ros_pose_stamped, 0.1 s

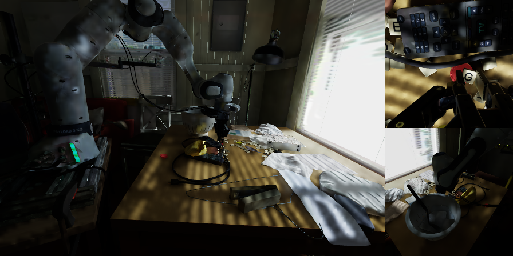R 648 3 19, 0 0 -100, 9 100 0, 22. Camera 182 -676 324, 38 88 -28, 92 -40 2
pose: {position: {x: 0.6480, y: 0.0032, z: 0.0192}, orientation: {x: 0.043, y: 0.999, z: -0.001, w: 0.001}}
gripper: {position: 0.0219}

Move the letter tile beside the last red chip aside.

pose: {position: {x: 0.6488, y: 0.0038, z: 0.0378}, orientation: {x: 0.043, y: 0.999, z: 0.000, w: -0.004}}
gripper: {position: 0.0000}
